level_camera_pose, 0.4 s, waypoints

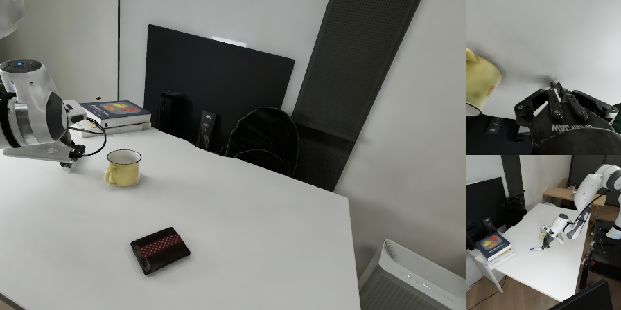R -429 453 676, -6 91 41, -99 0 -14, 14. Camera 478, 9 43 90, 98 -20 0
R393613419494591541401500486014

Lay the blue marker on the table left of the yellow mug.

R393613420494591542401500485000
